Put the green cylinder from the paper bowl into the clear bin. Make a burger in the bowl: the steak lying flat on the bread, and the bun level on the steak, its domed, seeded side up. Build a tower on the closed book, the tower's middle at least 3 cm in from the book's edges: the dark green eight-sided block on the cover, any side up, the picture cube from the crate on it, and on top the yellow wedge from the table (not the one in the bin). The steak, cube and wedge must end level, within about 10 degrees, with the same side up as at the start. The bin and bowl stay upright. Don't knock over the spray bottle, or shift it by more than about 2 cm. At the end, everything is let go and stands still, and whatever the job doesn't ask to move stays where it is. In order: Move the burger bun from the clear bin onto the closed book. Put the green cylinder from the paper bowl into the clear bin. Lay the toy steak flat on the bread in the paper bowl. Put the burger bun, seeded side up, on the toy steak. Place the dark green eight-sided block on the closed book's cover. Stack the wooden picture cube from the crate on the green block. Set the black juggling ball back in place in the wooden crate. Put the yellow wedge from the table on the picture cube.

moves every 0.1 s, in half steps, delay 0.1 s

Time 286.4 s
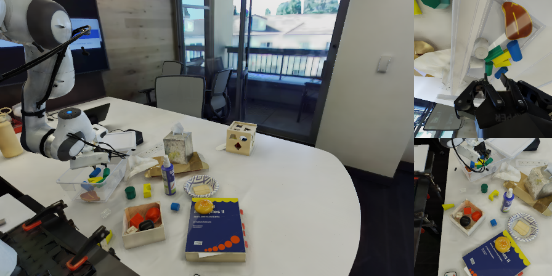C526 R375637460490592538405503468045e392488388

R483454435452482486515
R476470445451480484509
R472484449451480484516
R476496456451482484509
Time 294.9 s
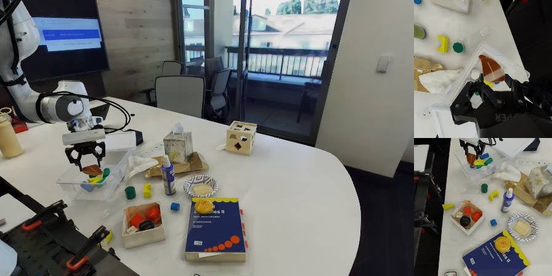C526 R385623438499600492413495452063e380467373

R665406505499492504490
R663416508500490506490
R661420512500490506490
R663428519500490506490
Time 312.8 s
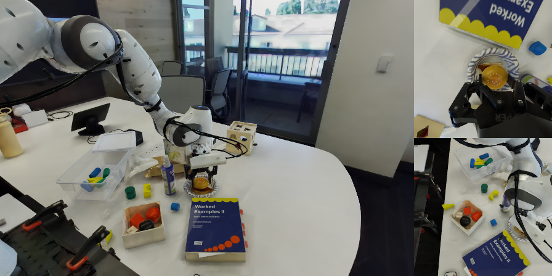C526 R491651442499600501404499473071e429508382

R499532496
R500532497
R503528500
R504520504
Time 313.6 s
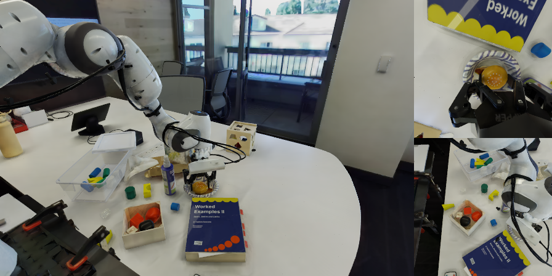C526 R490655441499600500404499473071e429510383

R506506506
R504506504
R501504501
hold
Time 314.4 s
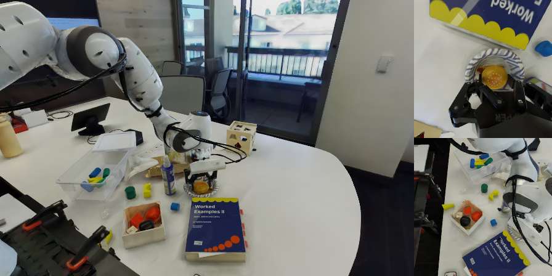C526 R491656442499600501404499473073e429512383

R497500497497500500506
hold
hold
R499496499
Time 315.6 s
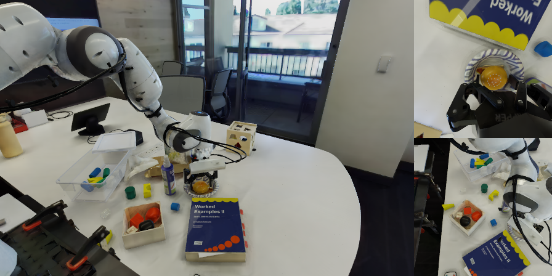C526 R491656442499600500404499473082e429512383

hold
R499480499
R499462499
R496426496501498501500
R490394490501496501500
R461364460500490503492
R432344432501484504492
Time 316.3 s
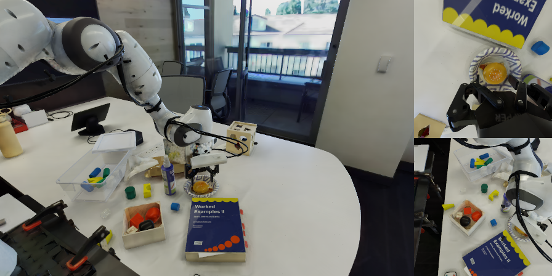C526 R493646443500600501404501472080e427503381

R390348403503476506488
R358358385503470506495
R328380386506464503491
R310398396508462503495
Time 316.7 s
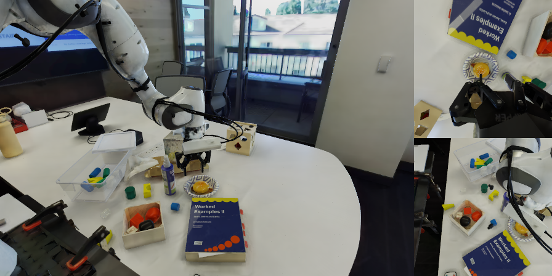C526 R479628432497600499407497463068e421483374

R294426420510460501490
R290446441511460500494
R295480475510460499490
R303506500511460497495
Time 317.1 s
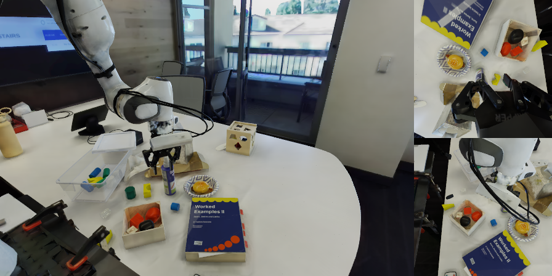C526 R453621424494600501414496449058e412468366

R329536526511464497495
R354556543511470497500
R392566548508478497500
R421574551508486497500
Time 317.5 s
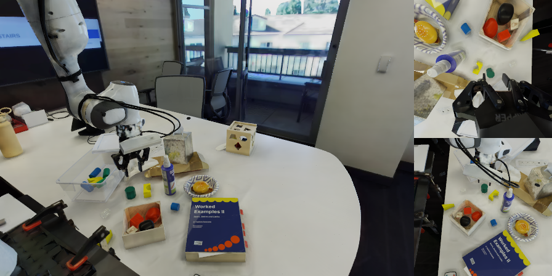C526 R425625428493600502424497435051e404467368

R455566545507492499500
R474556542507496499500
R494536534507498499500
R503520528506500497500
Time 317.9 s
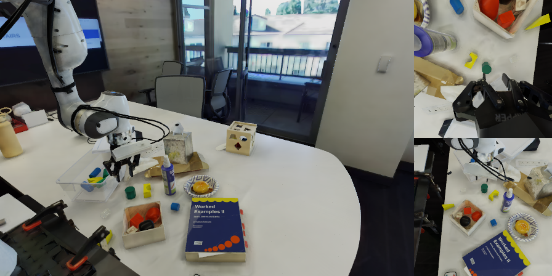C526 R415635432493600502428496430051e403473376

R504508521507500496500
R504502518507500496500
R504500516506500497500
R506500514506500497500
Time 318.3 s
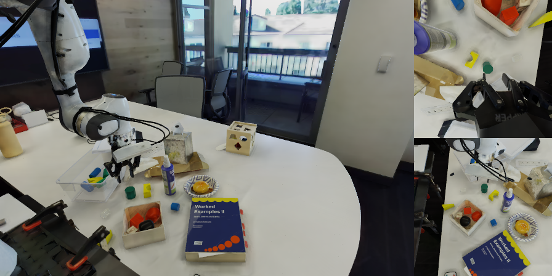C526 R415636433493600503428497430051e403475377

R504502510
R501502507
R500504503
hold
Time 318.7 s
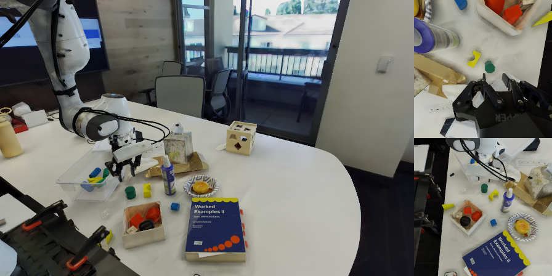C526 R416636434494600505428499430051e403475377

hold
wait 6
R499514501
R500530503
R500550503
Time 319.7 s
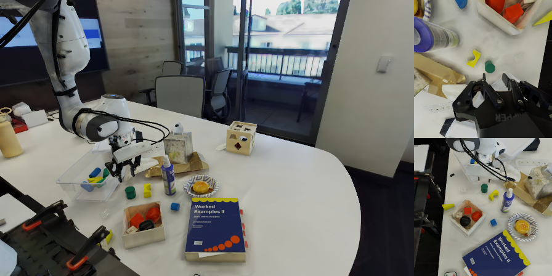C526 R416637435494600505428499430051e403476378

R501566504
R501568504
R503564506
R504554504
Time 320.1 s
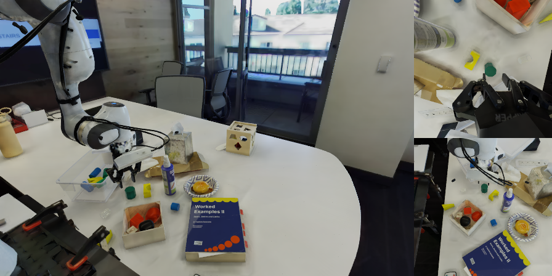C526 R415644434495600504428499430051e405482382

R506546506
R506538506
R506534506
R504524504
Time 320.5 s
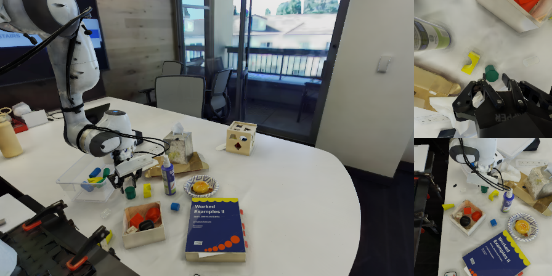C526 R415652435495600504428499431051e406488385

R504514504
R506506503
R504502501
R504500501
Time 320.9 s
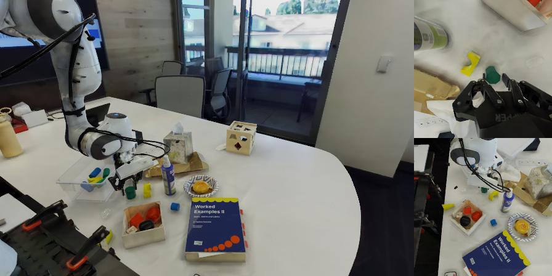C526 R415653435495600504428499431051e406490386

R504500501
R504500499
hold
hold
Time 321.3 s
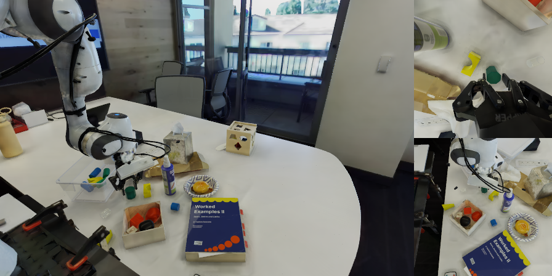C526 R415653435494600505428499431051e407490386

hold
R499500499500500500460
R497500500500500500460
R500500500500500500460
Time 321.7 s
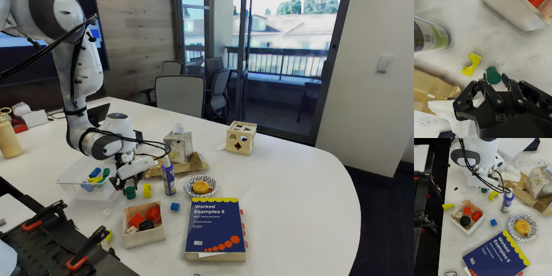C526 R416654435494600505428499431039e408490386

R500500500500500500461
R500500500500500500461
R500500500500500500461
hold
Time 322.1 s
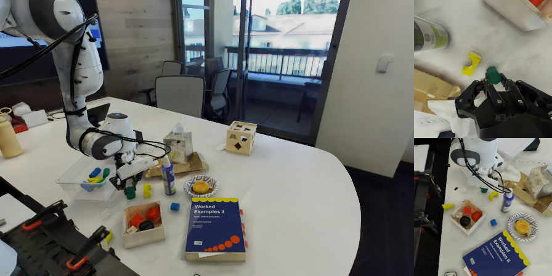C526 R416653435494600505428499430038e408489385

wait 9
R500484500
R500468500
R507442496
R514416489
R548398461
R580388430
R609392403494500503490
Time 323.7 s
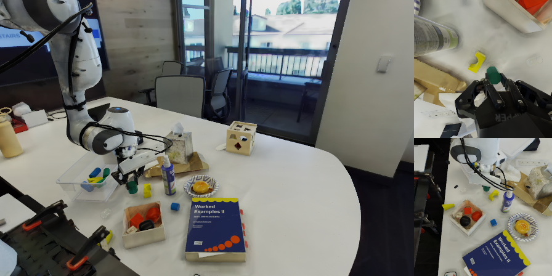C526 R422645435495600508428502431038e410483380

R628400390494500503490
R632412386493500504490
R628424390494498506490
R626434397494498506490
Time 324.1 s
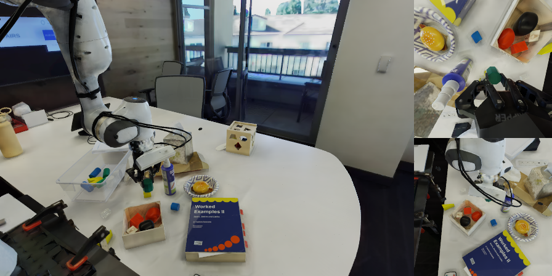C526 R445634421496600507427502431038e419474368

R625442404496498504490
R626450409496498504490
R631456416497498506490
R638468423497498506490
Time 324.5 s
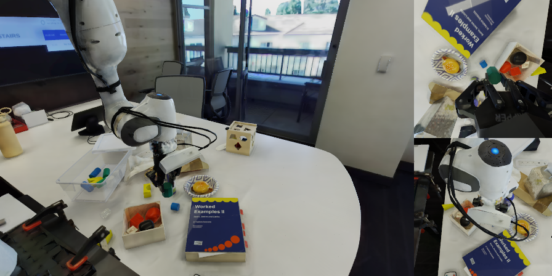C526 R467628407496600506428501431038e427471356

R643478429497498506490
R633496438497498506490
R625516447497498506490
R586544468497498506490
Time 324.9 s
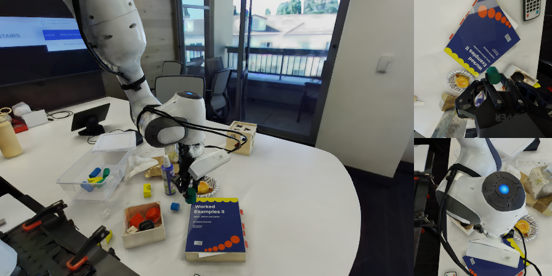C526 R489626395496600507428502431038e434472349

R555564485497498506490
R524570499497498506490
R510566507496498504490
R507556510
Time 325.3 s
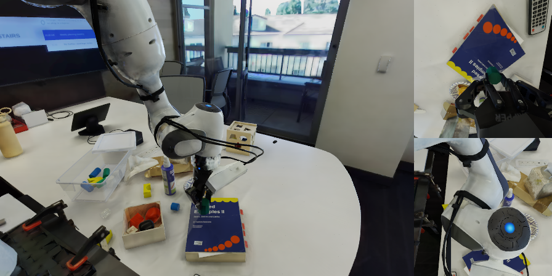C526 R495635392494600506428500431038e441479349

R507546510
R508538509
R507532507
R507520507
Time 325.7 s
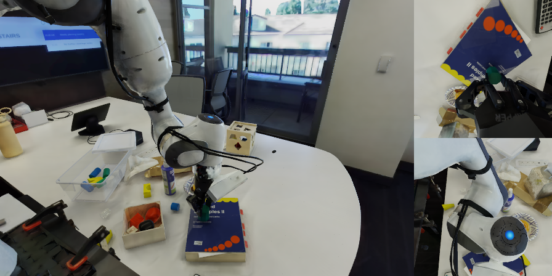C526 R495641393493600506428499430038e444484350

R507512507
R506504506
R506502506
R504502504
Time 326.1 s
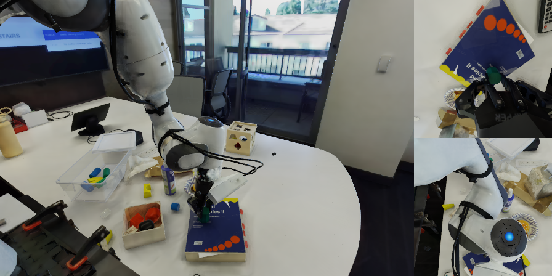C526 R496642393493600506428499431038e445486351

R504502504
R504502504
R503502503
hold
hold
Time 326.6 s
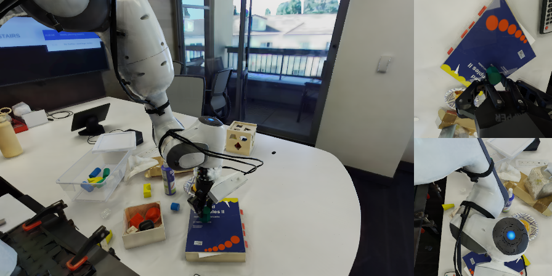C526 R496642393494600505429499430038e444486352

R499502499500502503516
R499502499500502503516
R499502499500502503516
R499502499500502503511
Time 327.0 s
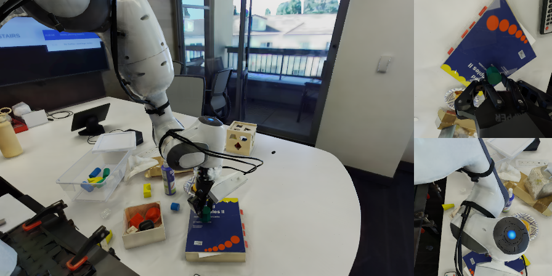C526 R496643393494600505429499430052e444486352

hold
R497494500
R496492499
R496492499
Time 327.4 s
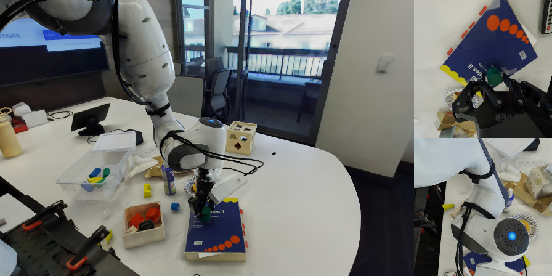C526 R497644393494600505429499430055e445487352

R496494499
R497492500
R496492501
R496492501
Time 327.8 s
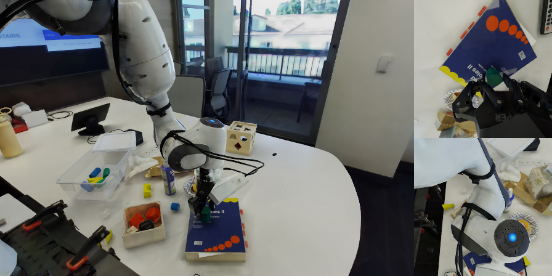C526 R497644393493600504428498430055e445487352

R496494501
R496494501
R497496500
R496498499
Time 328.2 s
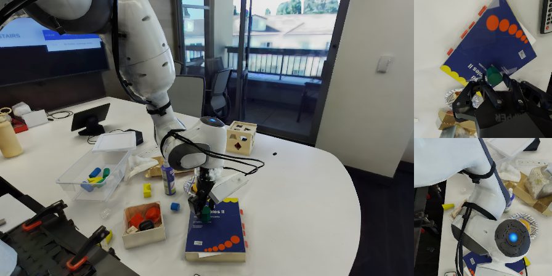C526 R497643394493600505428498430055e445486352

R496500499
R496500499
R497500497
R497500497
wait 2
